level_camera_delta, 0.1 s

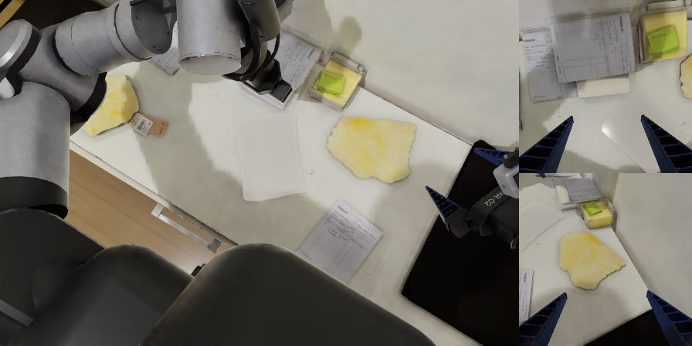R 329 590 145, -41 61 68, 79 -13 60, 103. L -4 595 315, 21 95 25, 80 -2 -60, 89. Camera 699, 0 97 23, 100 0 0

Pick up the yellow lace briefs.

R479512511492483496500 L517514482491498508495
